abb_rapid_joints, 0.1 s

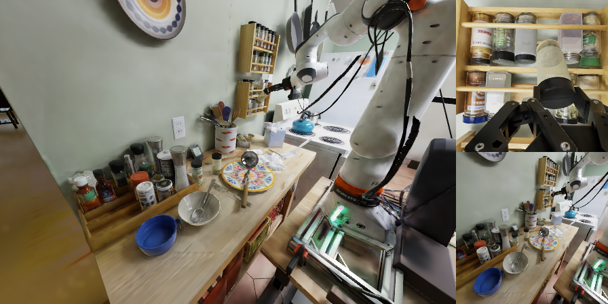R joints -6 -2 -28 -122 94 144 -114, 613 -311 376, 92 8 -39, -9 100 -1, 49. Camera 7 633 457, 63 -63 -45, -69 -73 5
MoveAbsJ [-5.8,-1.5,-28.2,-121.7,93.9,144.3,-113.7], vmax, fine, tool0;
g_MoveTo 48.6;

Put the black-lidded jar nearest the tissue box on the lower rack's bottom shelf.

MoveAbsJ [-5.7,-1.4,-28.0,-121.6,94.1,144.5,-113.6], vmax, fine, tool0;
g_MoveTo 8.5;
